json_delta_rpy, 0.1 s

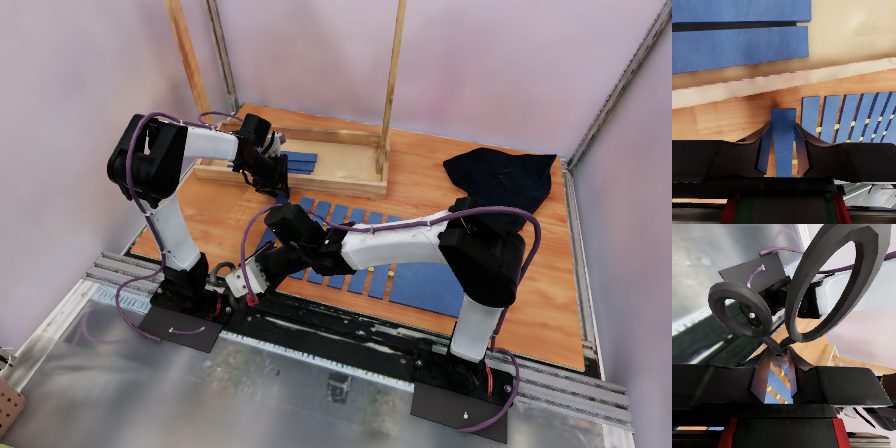R 40 168 130, -27 81 -52, 44 58 69, 26. L 352 223 42, 49 -26 -83, 1 -95 30, 36. Camera -325 -133 810, 61 18 -77, 28 -96 0

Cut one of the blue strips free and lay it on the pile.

{"right": {"grip": 0.00}, "left": {"position": {"x": -0.2, "y": -0.1, "z": -0.4}, "grip": 0.22}}
